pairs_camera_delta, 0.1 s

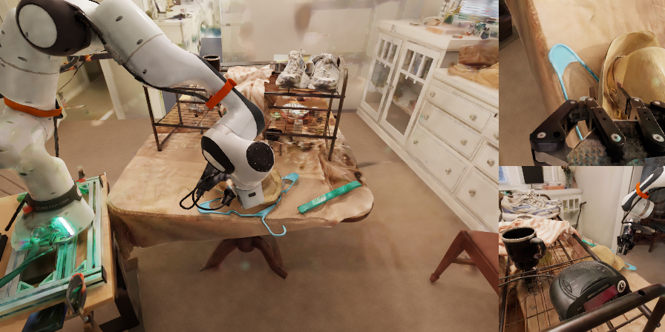R -71 84 893, -28 31 91, 37 -84 40, 37. Camera 675, 0 -82 -57

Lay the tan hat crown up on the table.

position x=-8 y=+8 z=+23 rotation rx=-0.7 ry=+0.7 rz=-0.3 grip=+1
